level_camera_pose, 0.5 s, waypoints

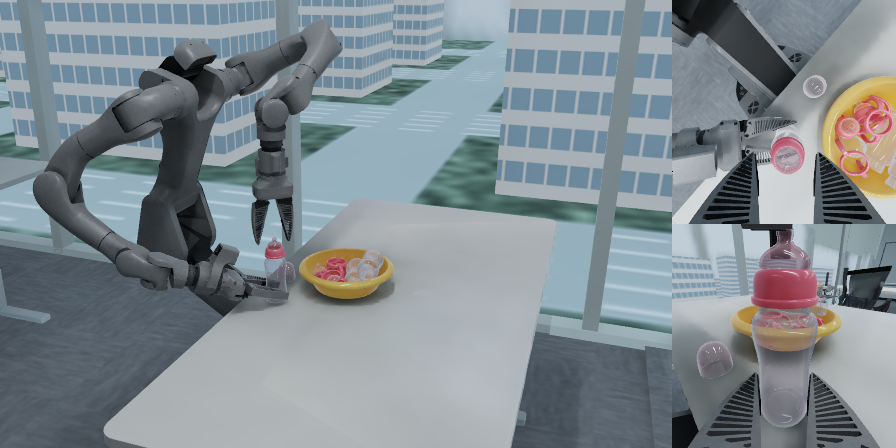R -155 821 1728, 86 34 38, 40 -1 -91, 64. L -167 669 1729, -2 100 0, 93 1 37, 74. Camera 848, 0 34 94, 100 0 0
R461705682586534538540499409064 L458667682498600500593501537074

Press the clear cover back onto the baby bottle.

R461705682586534538540499409047 L461661693500600500573500568076
